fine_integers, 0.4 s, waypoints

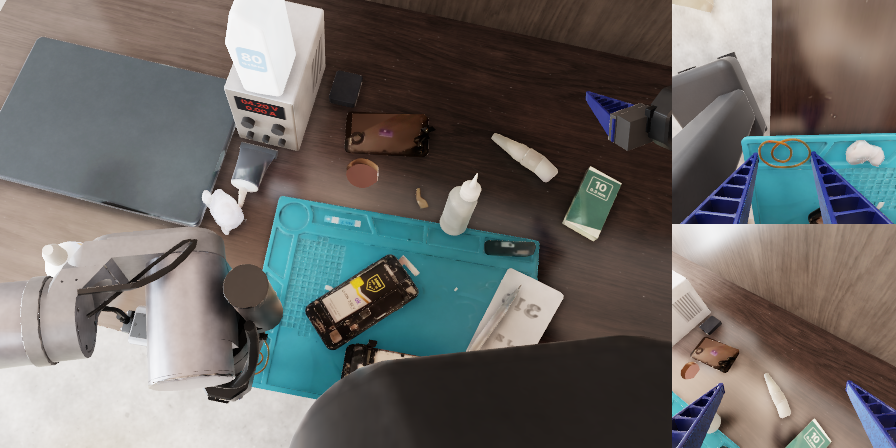R 435 -314 243, 77 24 -60, 26 -96 -5, 103. L 236 125 21, 0 0 -100, 96 -29 0, 47. Camera 131 32 777, 33 -4 -94, -11 -99 0
43544,-31379,24347,-26550,-3216,-13188,10340,23597,12522,2059,25251,18664,-42,4700

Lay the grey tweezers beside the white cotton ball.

43544,-31379,24347,-26550,-3215,-13188,10340,23587,9304,5025,26854,15701,350,5466
